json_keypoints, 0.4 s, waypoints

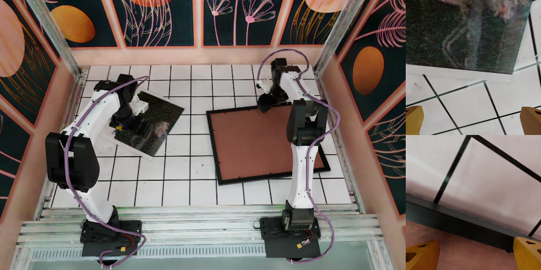R 507 -307 29, 17 0 -99, 51 -85 9, 61. L 327 243 124, 5 -1 -100, -37 -93 -1, 78. Camera -165 1 948, 50 -1 -87, -2 -100 0
{"right": {"points": [486.8, -307.0, 146.8, 486.3, -272.9, 24.9, 527.6, -341.6, 32.1]}, "left": {"points": [321.6, 244.6, 244.3, 308.9, 197.5, 124.1, 345.6, 288.8, 124.8]}}

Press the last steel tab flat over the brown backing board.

{"right": {"points": [486.8, -307.8, 158.0, 489.4, -273.9, 36.1, 530.0, -342.7, 44.3]}, "left": {"points": [321.6, 244.4, 244.4, 308.6, 197.0, 124.2, 345.8, 289.3, 124.9]}}
